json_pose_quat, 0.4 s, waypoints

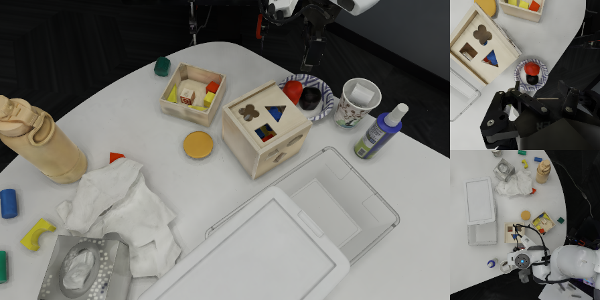R 416 157 182, 0 -1 -100, -99 10 0, 88. Camera 919 -13 704, -45 0 -89, -2 100 0
{"arm": {"position": [0.416, 0.157, 0.182], "rotation": [0.005, 0.671, -0.742, 0.002], "gripper": 0.088}}

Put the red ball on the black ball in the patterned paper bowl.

{"arm": {"position": [0.418, 0.154, 0.177], "rotation": [0.003, 0.677, -0.736, -0.001]}}
